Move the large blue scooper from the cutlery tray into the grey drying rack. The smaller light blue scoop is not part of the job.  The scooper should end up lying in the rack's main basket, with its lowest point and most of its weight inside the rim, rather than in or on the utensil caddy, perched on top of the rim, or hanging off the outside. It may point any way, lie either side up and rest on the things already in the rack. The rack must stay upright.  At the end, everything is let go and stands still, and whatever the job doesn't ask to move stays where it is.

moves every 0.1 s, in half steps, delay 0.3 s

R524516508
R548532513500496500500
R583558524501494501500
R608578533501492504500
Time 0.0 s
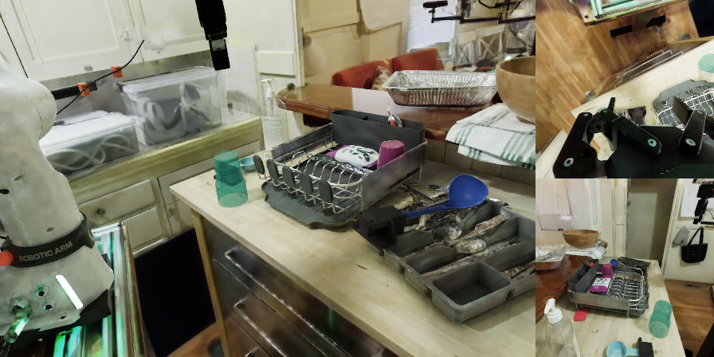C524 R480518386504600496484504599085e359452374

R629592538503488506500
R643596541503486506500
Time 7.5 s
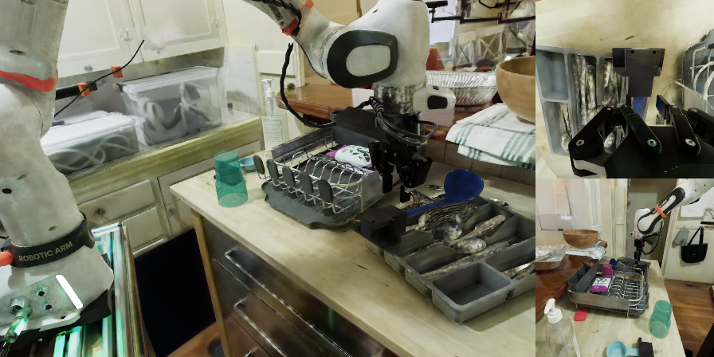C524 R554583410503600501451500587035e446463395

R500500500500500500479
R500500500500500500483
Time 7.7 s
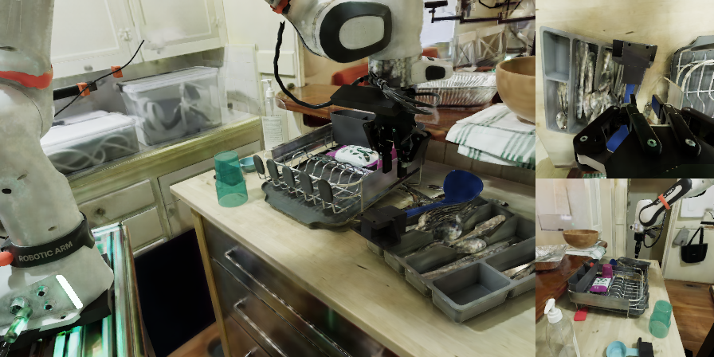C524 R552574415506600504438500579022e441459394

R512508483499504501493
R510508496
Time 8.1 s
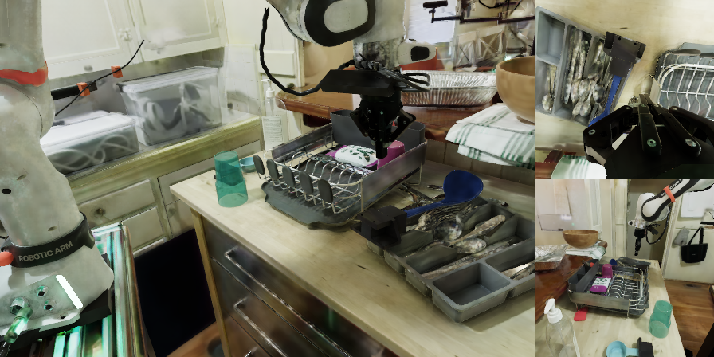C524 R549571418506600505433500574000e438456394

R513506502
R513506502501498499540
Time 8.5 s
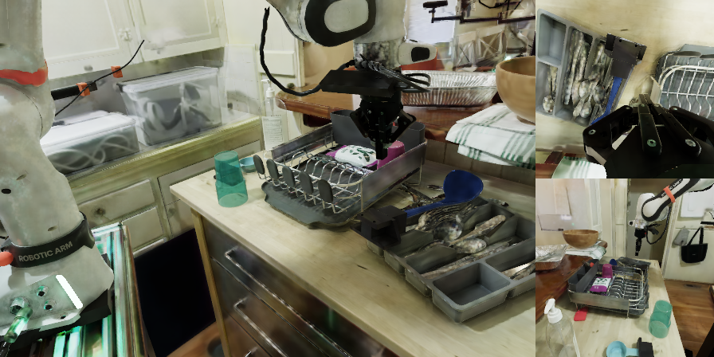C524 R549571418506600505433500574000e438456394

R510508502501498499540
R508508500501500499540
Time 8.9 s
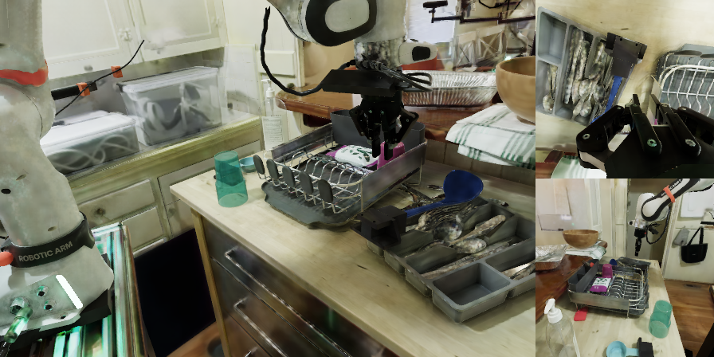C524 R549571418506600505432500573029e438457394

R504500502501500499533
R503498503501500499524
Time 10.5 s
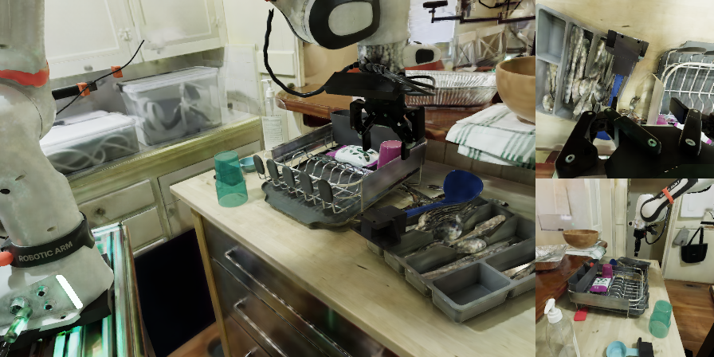C524 R551573417506600506435499576078e440458393

R537618463487524504500
R529610478490512501500
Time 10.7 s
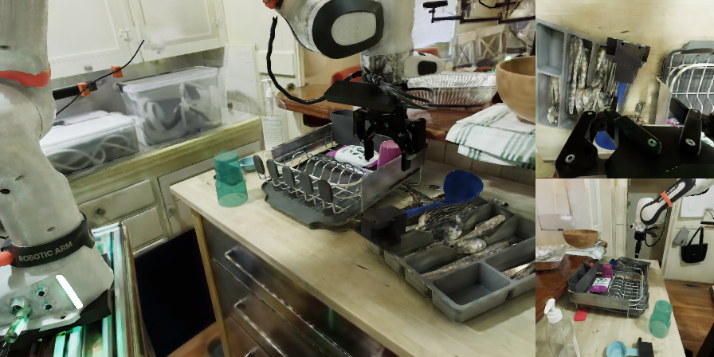C524 R551579413503600504445499583078e444460394

R522598488492506500500
R516572491492502500500
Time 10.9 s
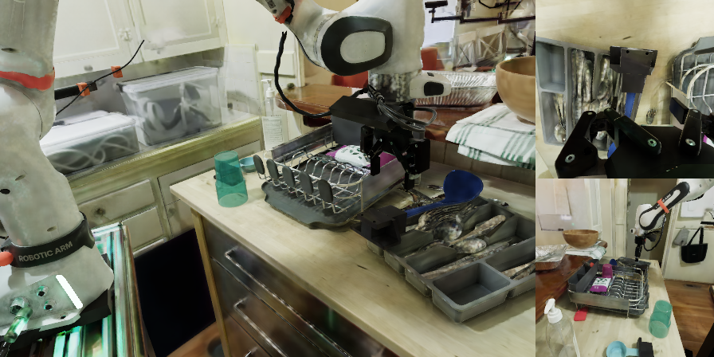C524 R553588410501600502451499587078e448464394

R513552493493500498500
R510528493494500500493
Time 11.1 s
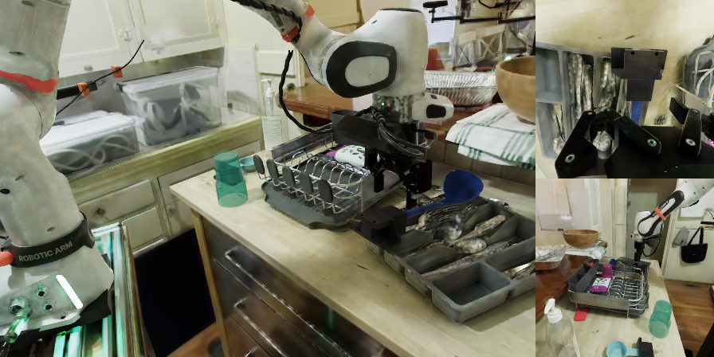C524 R553597409501600501453499589078e452468395

R509514495494500500493
R509504495494500500488
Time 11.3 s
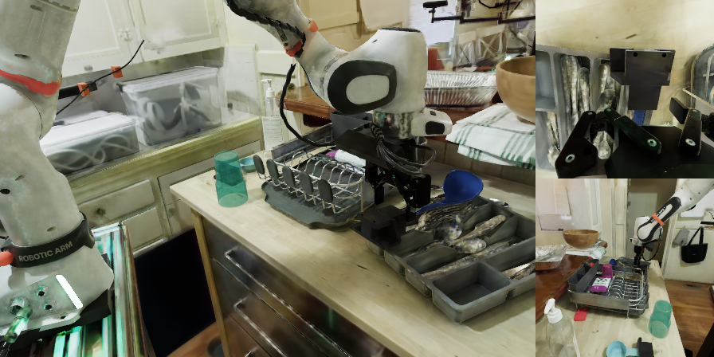C524 R553602408501600501454500589078e454470396

R510500496494498500493
R510500496494498500494
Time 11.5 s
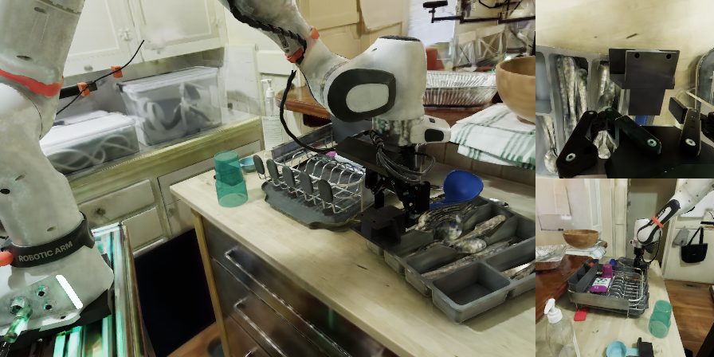C524 R553603408501600501454500589071e455471396

R510500496494498500500
R509502495
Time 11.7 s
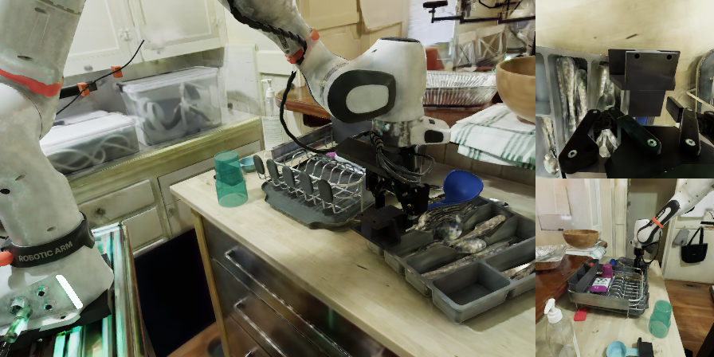C524 R553603408501600501454500589064e455471396

R504502496
R502502496
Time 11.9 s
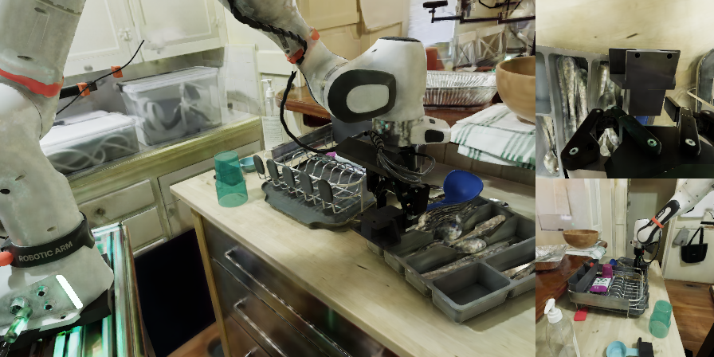C524 R553603408501600500454500589064e455471396

hold
hold
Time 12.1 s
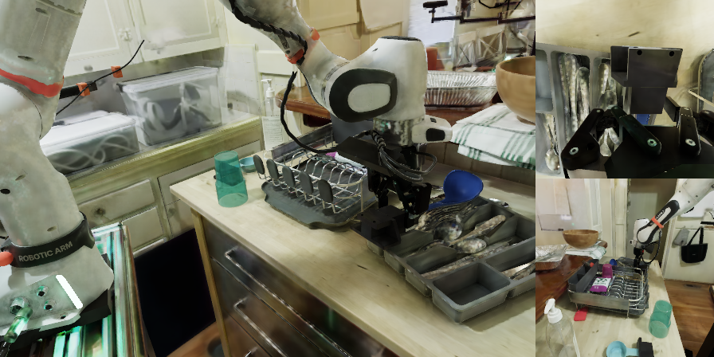C524 R554603408502600499453502588064e455472396

R496498498
R497498500500500500493
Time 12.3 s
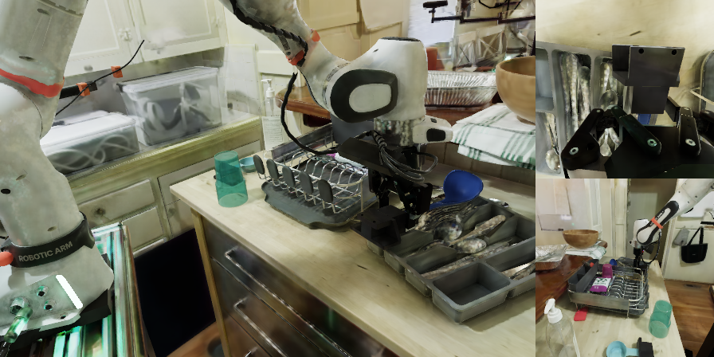C524 R555604408502600498453502588064e456472396

R497498500500500500493
R497498500500500500495
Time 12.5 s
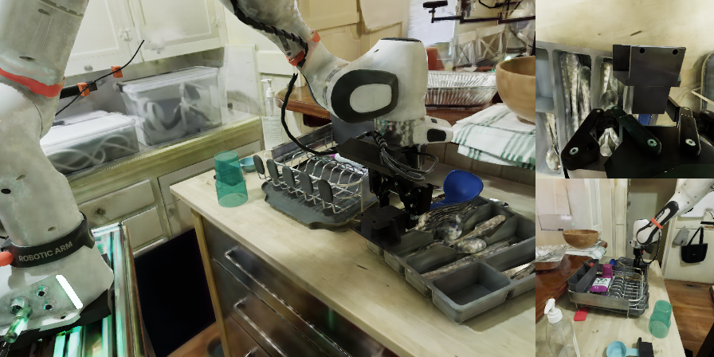C524 R555604408501600498453502588064e456472397

hold
hold
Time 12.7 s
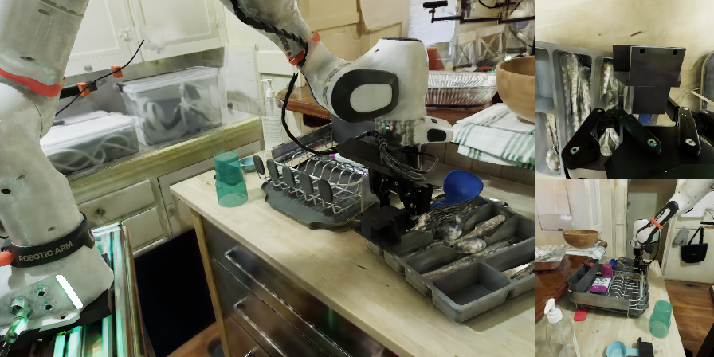C524 R555604408501600498453502588056e456472397

hold
hold
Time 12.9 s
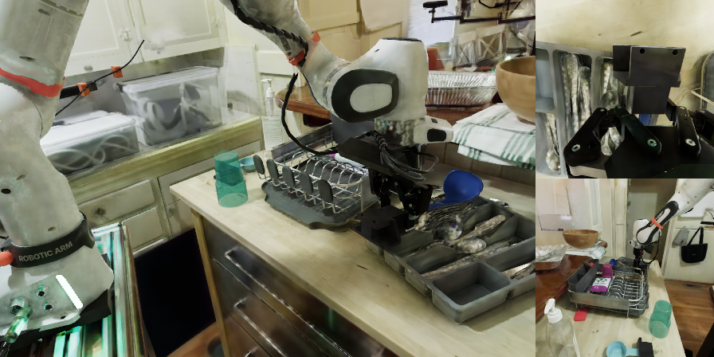C524 R554604408501600498453502588056e456472397

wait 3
R497498500500500500460
R497498500500500500460
R497498500500500500460
R497498500500500500460
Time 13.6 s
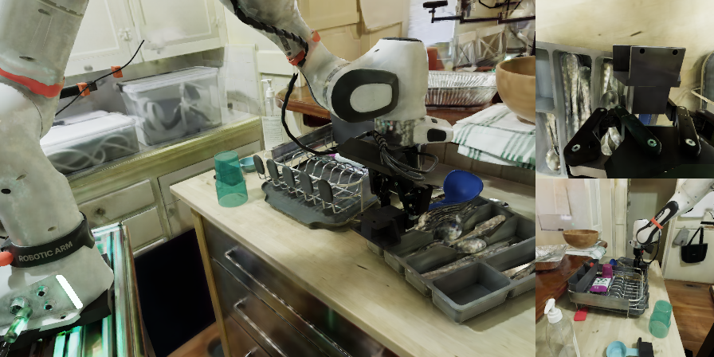C524 R554604408501600498453502588054e456472397

R497498500500500500460
R497498500500500500460
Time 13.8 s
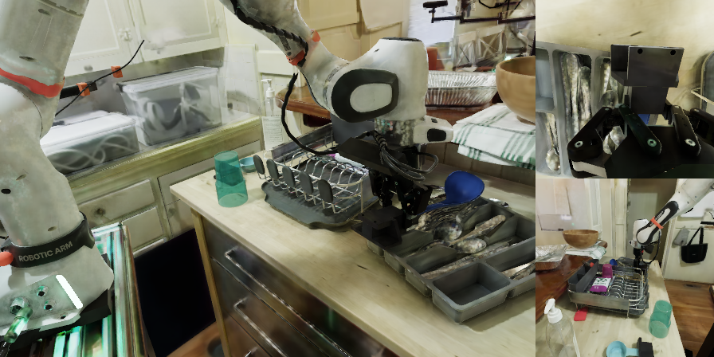C524 R554604408501600498453502588046e456472397

hold
hold
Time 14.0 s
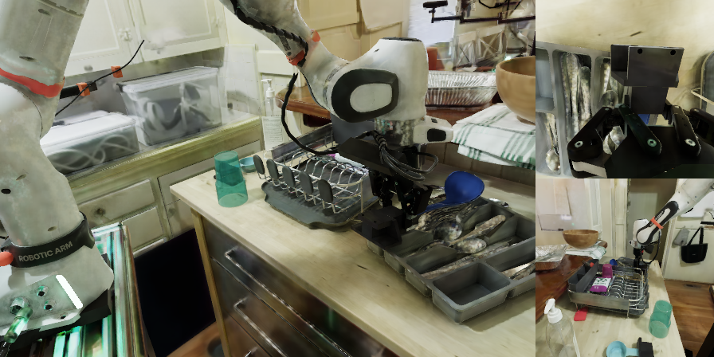C524 R554604408501600498453502588046e456472397

hold
hold
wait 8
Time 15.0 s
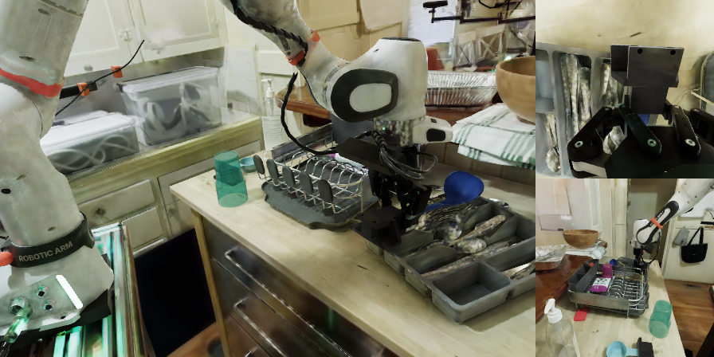C524 R554604408501600498453502588046e456472397

hold
R503478500
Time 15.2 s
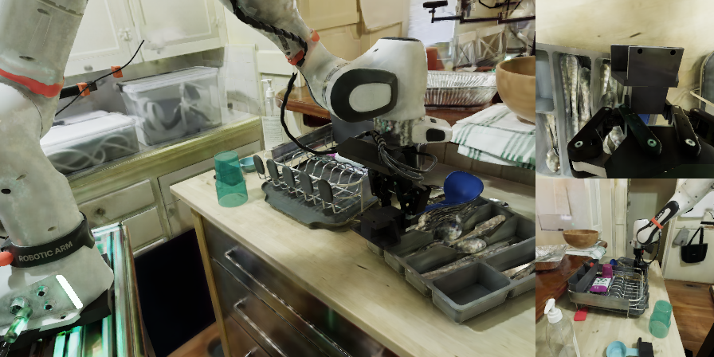C524 R554603408501600498453502588046e455472397

R501454499
R500416500501496499490
R500388500503490497490
R494368514506474495490
R486360526509458492490
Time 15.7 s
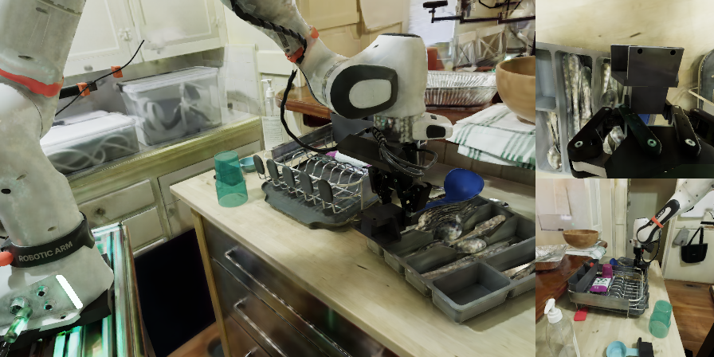C524 R554599408501600498453503588046e454470396

R473378556513446491490
R461400578515440489490
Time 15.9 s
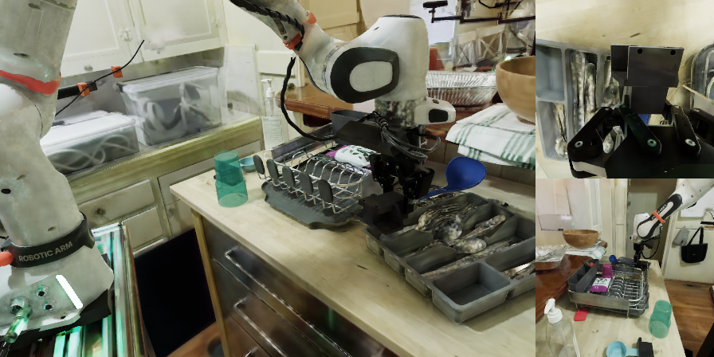C524 R555590408503600498450503587046e450466395

R454438598515438489490
R451466609517436489490
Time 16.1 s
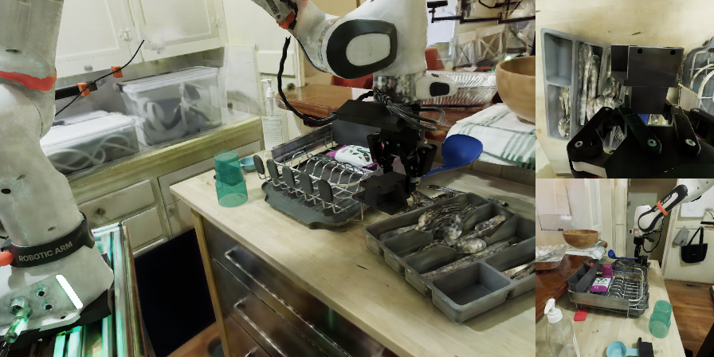C524 R555579411506600500440503580046e445461394

R457488615519436488490
R462498615519438485490
